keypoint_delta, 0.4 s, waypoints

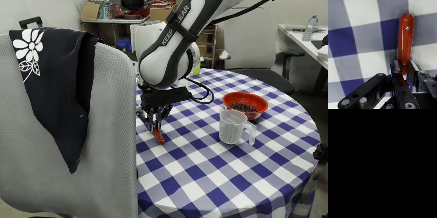R -37 446 596, 0 100 0, -93 0 -38, 17. Camera 462, -1 53 85, 100 1 0

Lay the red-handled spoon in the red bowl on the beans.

R549395507485500494516500506
